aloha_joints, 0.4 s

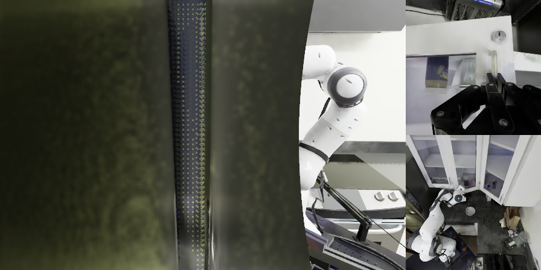R joints 32 -31 -2 -134 51 148 -65, 451 328 584, 43 74 -52, -87 50 -1, 10. Camera -346 808 785, 69 -64 -34, -68 -74 0
[0.562, -0.541, -0.027, -2.335, 0.887, 2.579, -1.126, 0.11]

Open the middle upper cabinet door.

[0.531, -0.678, -0.209, -2.406, 0.860, 2.384, -1.271, 0.00]
